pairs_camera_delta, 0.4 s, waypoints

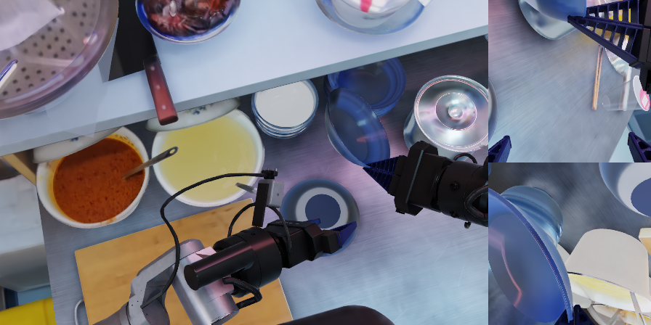R 225 11 941, -56 -18 80, -29 96 1, 3. L 152 104 898, 77 -28 57, 59 -3 -81, 83. Camera 1084, 0 -37 -93

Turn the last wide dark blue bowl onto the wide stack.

R: position x=+26 y=-103 z=+77 rotation rx=+4.1 ry=+25.4 rz=-6.8 grip=-3 | L: position x=+6 y=-5 z=+82 rotation rx=+9.5 ry=-24.7 rz=+11.1 grip=+2
